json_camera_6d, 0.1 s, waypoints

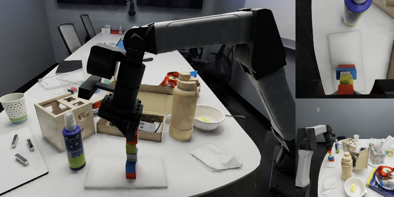R -42 98 499, -27 86 43, 6 -44 90, 26. Camera 458, 3 -90 -44
{"arm": {"position": [-0.042, 0.098, 0.499], "rotation": [-0.961, -0.268, -0.069, 0.057, -0.436, 0.898], "gripper": 0.026}}

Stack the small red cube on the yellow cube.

{"arm": {"position": [-0.044, 0.103, 0.503], "rotation": [-0.956, -0.285, -0.072, 0.061, -0.432, 0.900], "gripper": 0.020}}
